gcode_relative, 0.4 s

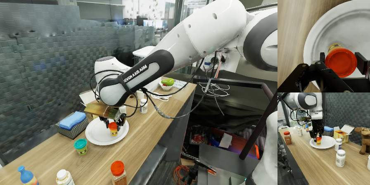R 630 27 47, 1 -1 -100, 99 11 1, 51. Camera 301 429 530, 37 -79 -49, -90 -43 0

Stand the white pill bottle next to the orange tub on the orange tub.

G91 G1 X-0.2 Y-0.2 Z10.5 A0.4 B0.4 C0.0 S67.0
